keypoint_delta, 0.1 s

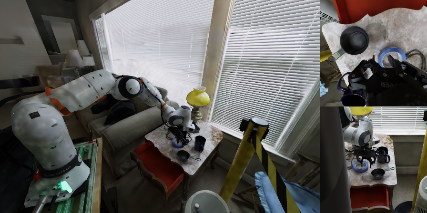R 167 705 698, -3 100 -2, -56 0 83, 55. Camera 744, 0 45 89, 100 0 0

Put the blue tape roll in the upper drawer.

R508517504503500508510500502
